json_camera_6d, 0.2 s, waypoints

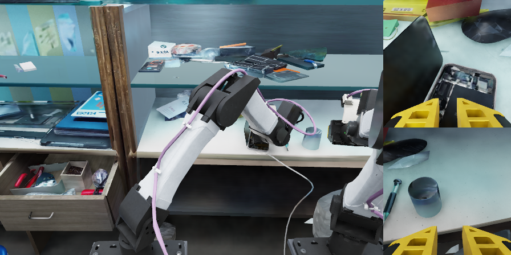R 437 15 800, 16 0 99, 98 9 -16, 18. L 239 15 961, -9 -6 99, 100 -1 9, 11. Camera 510, 0 -88 -48
{"right": {"position": [0.437, 0.015, 0.800], "rotation": [0.085, -0.996, -0.014, 0.984, 0.087, -0.156], "gripper": 0.018}, "left": {"position": [0.239, 0.015, 0.961], "rotation": [-0.006, -0.998, -0.065, 0.996, -0.011, 0.085], "gripper": 0.011}}

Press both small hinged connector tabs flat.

{"right": {"position": [0.438, 0.013, 0.800], "rotation": [0.085, -0.996, -0.021, 0.983, 0.087, -0.162], "gripper": 0.018}, "left": {"position": [0.241, 0.011, 0.966], "rotation": [-0.017, -0.997, -0.082, 0.996, -0.024, 0.083], "gripper": 0.010}}
